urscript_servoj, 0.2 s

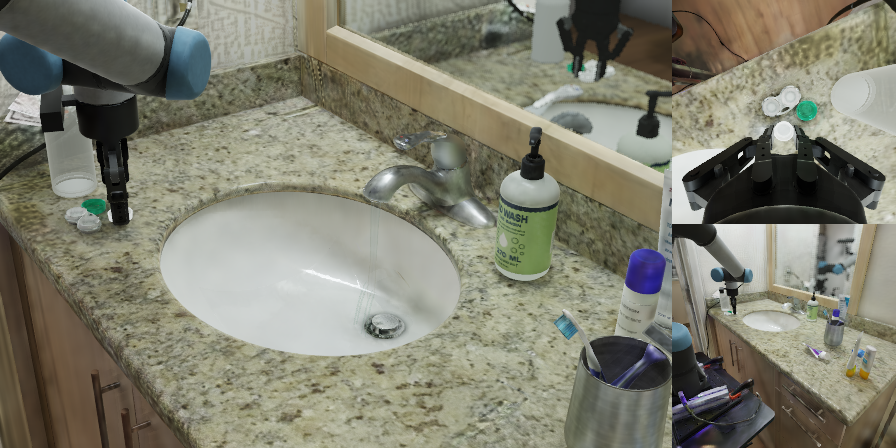R joints -151 -62 94 -123 -90 239, 486 423 22, 0 0 -100, 50 87 0, 29. Camera -71 -594 632, 59 64 -49, 73 -68 0
servoj([-2.6329, -1.0747, 1.6476, -2.1397, -1.5749, 4.1703])
rq_move(167)

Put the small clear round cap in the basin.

servoj([-2.6362, -1.0952, 1.6367, -2.1087, -1.5749, 4.1672])
rq_move(255)
